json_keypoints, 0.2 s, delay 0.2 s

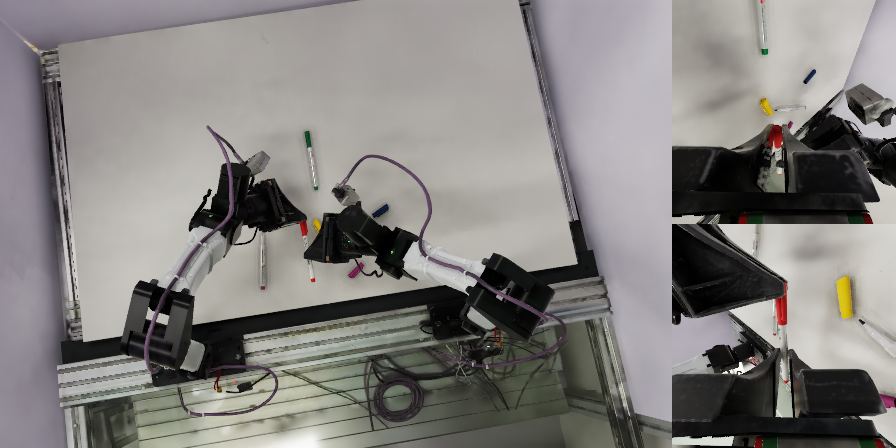R 191 27 73, 29 72 -63, 3 -66 -75, 9. L 272 43 74, 19 -73 -66, 2 -67 75, 14. Camera 15 5 1390, 17 -3 -99, -16 -99 0
{"right": {"points": [155.2, -59.9, 148.0, 190.2, 36.3, 83.7, 191.1, 16.9, 61.8]}, "left": {"points": [249.1, 130.8, 152.6, 272.1, 32.1, 86.3, 271.6, 54.5, 61.2]}}

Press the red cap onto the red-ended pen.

{"right": {"points": [152.4, -64.6, 153.5, 186.1, 29.7, 86.6, 187.0, 16.6, 71.6]}, "left": {"points": [246.0, 129.0, 156.5, 270.5, 35.1, 85.2, 270.0, 48.4, 70.2]}}
